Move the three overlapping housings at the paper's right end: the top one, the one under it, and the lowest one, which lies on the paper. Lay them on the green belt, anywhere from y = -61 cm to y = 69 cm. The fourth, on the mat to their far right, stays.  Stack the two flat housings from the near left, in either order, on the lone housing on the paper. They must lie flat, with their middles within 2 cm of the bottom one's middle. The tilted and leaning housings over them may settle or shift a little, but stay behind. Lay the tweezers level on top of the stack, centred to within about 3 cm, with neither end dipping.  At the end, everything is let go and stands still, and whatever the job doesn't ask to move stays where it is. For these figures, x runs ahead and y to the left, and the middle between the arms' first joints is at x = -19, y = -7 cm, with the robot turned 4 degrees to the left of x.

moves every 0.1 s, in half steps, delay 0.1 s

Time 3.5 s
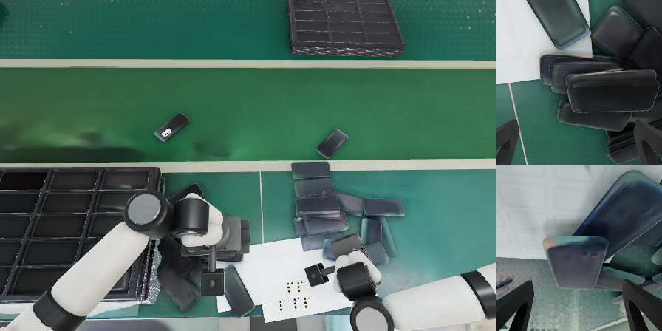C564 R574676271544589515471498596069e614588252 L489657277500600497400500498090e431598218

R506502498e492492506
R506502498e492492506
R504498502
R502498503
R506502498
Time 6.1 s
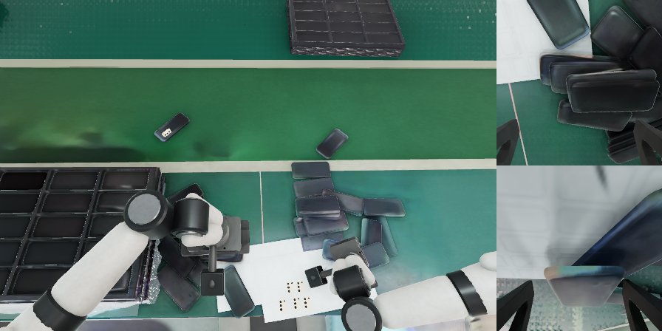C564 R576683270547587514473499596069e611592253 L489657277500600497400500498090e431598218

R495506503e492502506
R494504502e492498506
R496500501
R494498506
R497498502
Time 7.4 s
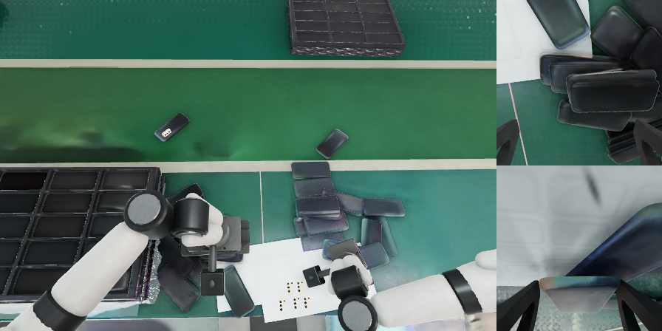C564 R575684271546587516472498596057e610593253 L489657277500600497400500498090e431598218

R505502497499500498482
R503502498499500498482
R502502499500500500491
R499500498500500500491
R499488498500500500491
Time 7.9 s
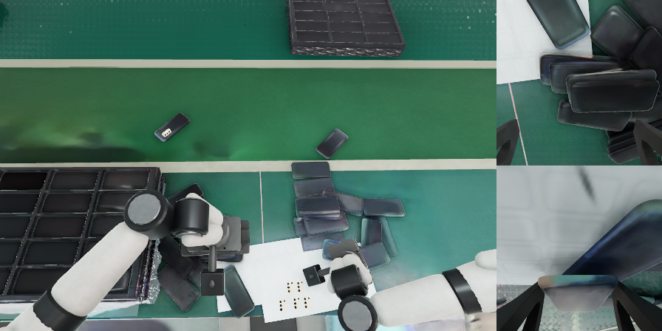C564 R575684271546587516472498596053e610592253 L489657277500600497400500498090e431598218

R500476500
R499476503
R503478508502492499490e502470503
R503478512499486498490e504464502
R497474517500486500490
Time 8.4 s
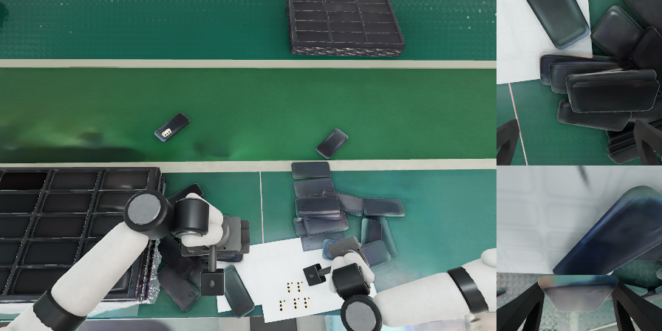C564 R574680272546587516469498595053e611589254 L489657277500600497400500498090e431598218

R498478518503488501490
R500484514500488500490
R499488510500492500490
R501494504
hold
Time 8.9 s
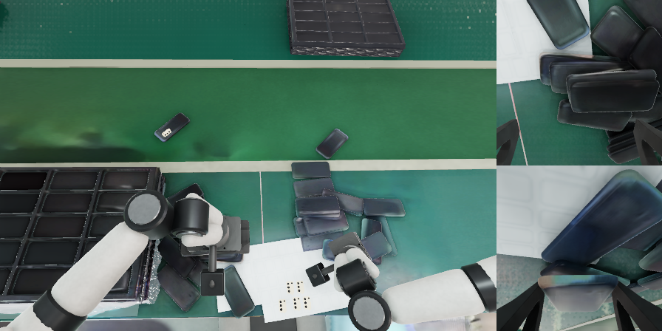C564 R574677274545587520461499592053e612584253 L489657277500600497400500498090e431598218

hold
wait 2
R503496512501498502490
R507494524501496502490
R511494531502496499490
R507496522
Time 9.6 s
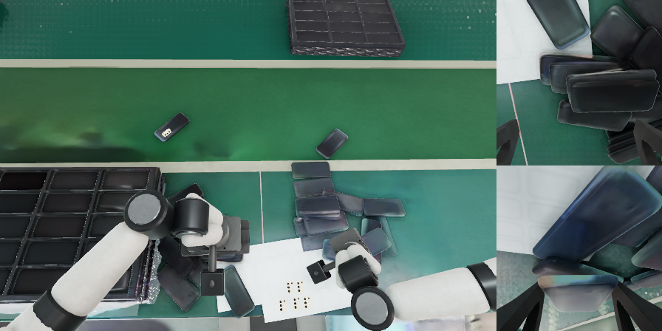C564 R575676277544587521458498591053e614583252 L489657277500600497400500498090e431598218

R508496523502496499490
R513496530502496499490
R516496535501496497490
R515496533501496497490
R513496534502496499490
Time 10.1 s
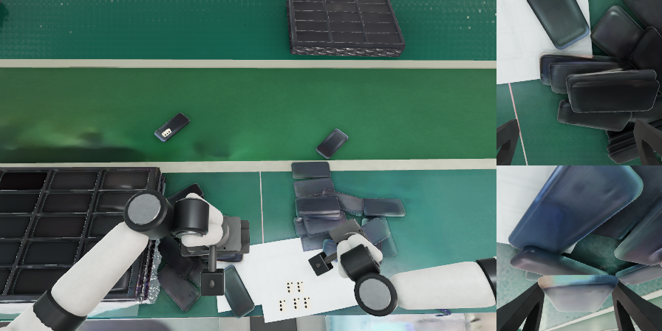C564 R576675283543587524454498589053e616582251 L489657277500600497400500498090e431598218

R515498533500496500490
R517498532499496498490
R514500517
R511500519501498497490
R509500528502496499490
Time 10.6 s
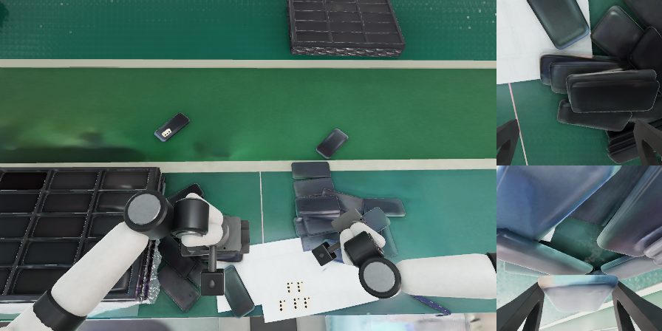C564 R577675289542587525450499587053e618580250 L489657277500600497400500498090e431598218

R512498535502496499490
R515500533502496499490
R514502532501496497490
R514502532499496498490
R511502531
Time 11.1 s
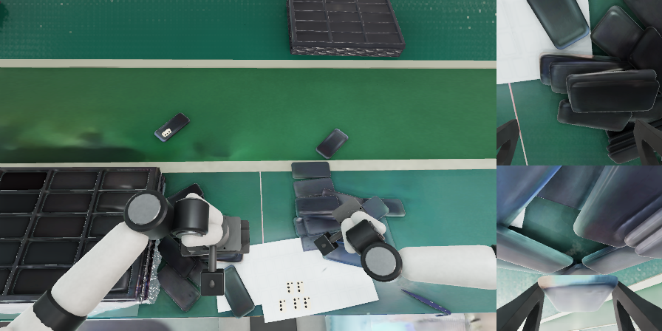C564 R579675296541587528446499584053e618580250 L489657277500600497400500498090e431598218

R509500528500498500490
R511502524501496497490
R511502527499494498490
R511502534
R511500534502496499490
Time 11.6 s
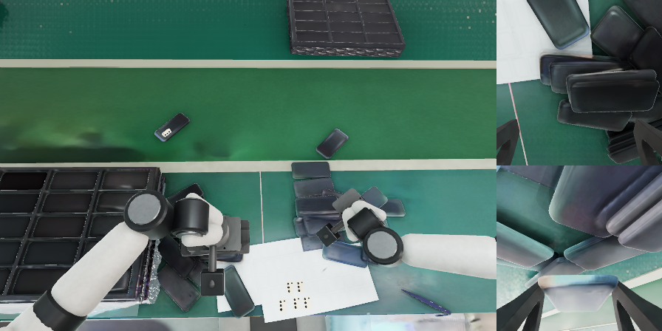C564 R580675302540587529443499582053e618579250 L489657277500600497400500498090e431598218

R510504529502496499490
R507502529500494500490
R508502533
R507504524500496500490
R507504524500496500490
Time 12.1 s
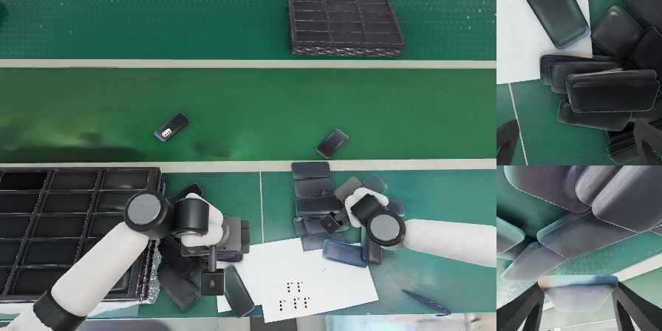C564 R582674310539586532439499580053e618579250 L489657277500600497400500498090e431598218

R502504525498494501490
R507502532500496500490
R506504530499494498490
R502506528499494498490
R502504528500494500490
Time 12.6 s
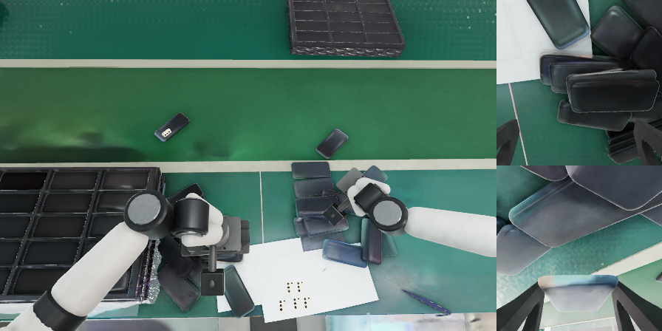C564 R584674317539586533436499577053e618579251 L489657277500600497400500498090e431598218

R503504529
R502504525498496501490
R502504525498496501490
R501504526500494500490e498514504
R503504529500494500490e498514504
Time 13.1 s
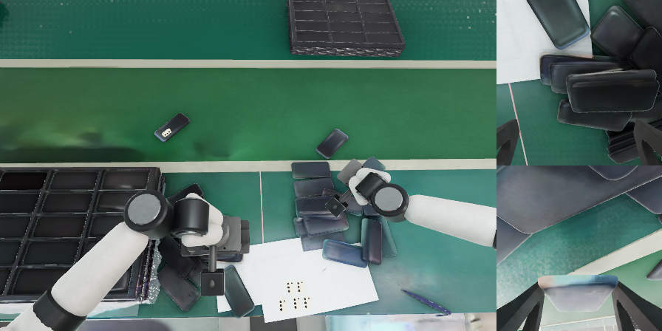C564 R585674325537586535432499574053e617580252 L489657277500600497400500498090e431598218

R506508527
R508508526499496498490
R501504531500494500490
R500502532500492500490
R502502528
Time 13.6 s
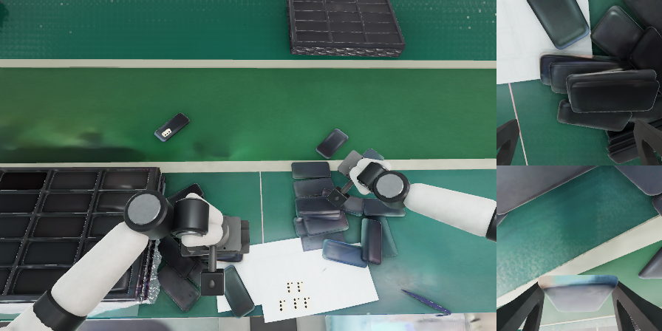C564 R587675332536586536429500571053e615582254 L489657277500600497400500498090e431598218

R502504525500496500490
R501504526500494500490
R503504529500494500490
R504504531500494500490
R504504531500494500490
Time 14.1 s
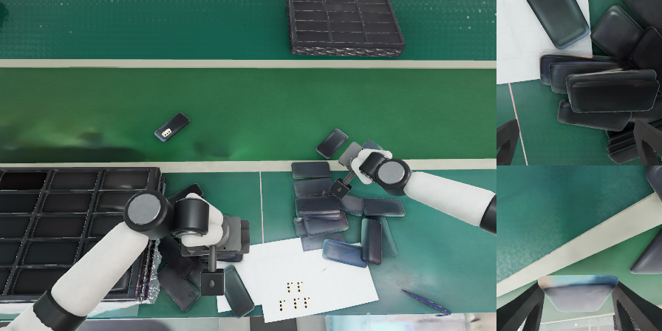C564 R589675339534586538426500567052e613583256 L489657277500600497400500498090e431598218

R503506529500494500490
R501504531500494500490
R498504523
R500508522500496500490
R504512524500494500490
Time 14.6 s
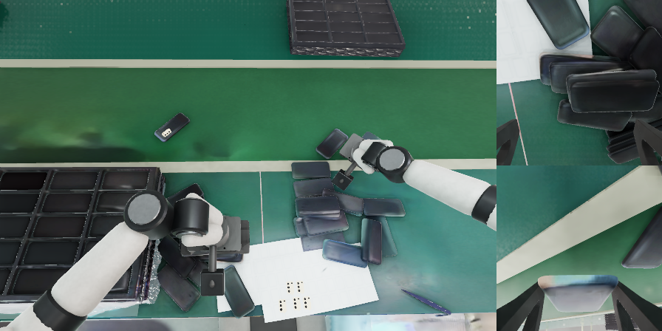C564 R590675346533586539423499564052e610585258 L489657277500600497400500498090e431598218

R508514526
R508514526499496498490
R503514527
R502514525500496500490
R499512517
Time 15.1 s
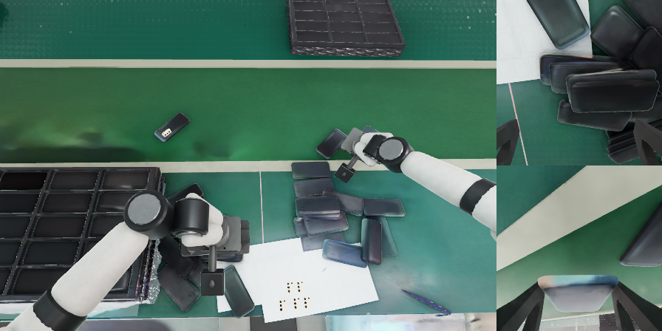C564 R593677353532586541421500562052e605587261 L489657277500600497400500498090e431598218

R502516513
R503518512
R505520511
R504520509
R501518509
